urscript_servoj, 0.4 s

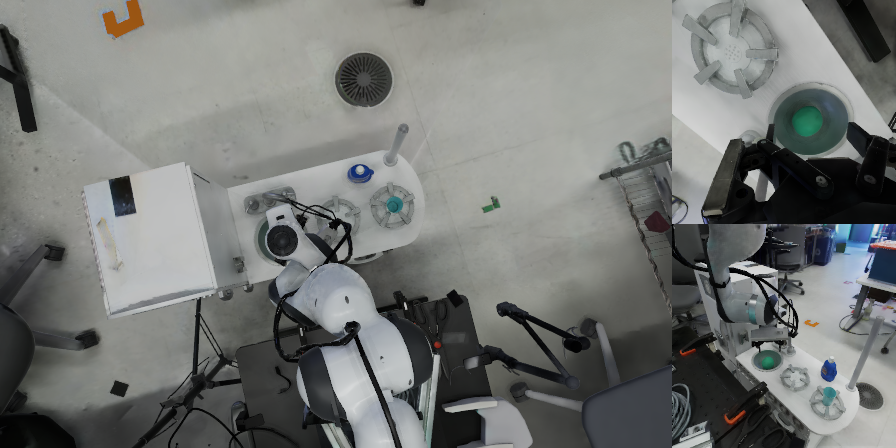R joints 0 65 9 -101 -36 165 -14, 576 138 99, 5 1 -100, -79 61 -3, 86. Camera 497 21 1503, 7 -1 -100, -19 -98 -1
servoj([0.0044, 1.1284, 0.1597, -1.7600, -0.6207, 2.8860, -0.2427])
rq_move(5)

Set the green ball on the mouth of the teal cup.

servoj([0.0246, 1.2617, 0.2128, -1.5706, -0.6301, 2.7746, -0.3767])
